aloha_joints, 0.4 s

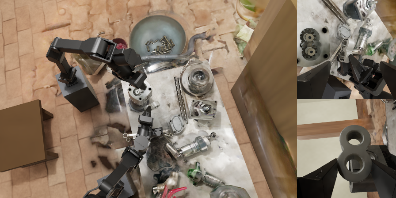R joints 28 72 25 41 -24 88, 297 -73 199, 61 79 -10, -6 -7 -100, 36. L joints -41 97 116 -70 9 -69, 292 15 322, 36 -52 -77, 29 -72 63, 66. Camera 180 -319 1295, 12 26 -96, 90 -43 0
[-0.724, 1.697, 2.022, -1.222, 0.150, -1.213, 0.77, 0.481, 1.257, 0.433, 0.723, -0.427, 1.533, 0.42]

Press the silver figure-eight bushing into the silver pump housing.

[-0.724, 1.697, 2.022, -1.222, 0.150, -1.213, 0.77, 0.582, 1.305, 0.409, 1.065, -0.324, 2.209, 0.21]
